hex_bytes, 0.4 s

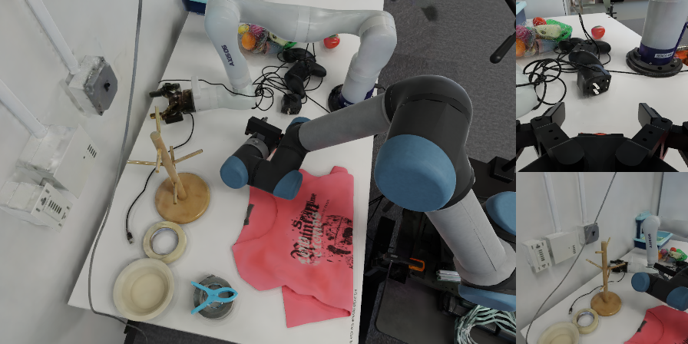R 63 938 632, 43 44 79, 87 2 -49, 85. Camera 1026, 0 89 45, 100 0 0

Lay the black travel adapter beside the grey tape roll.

8D987392EA2E653784005
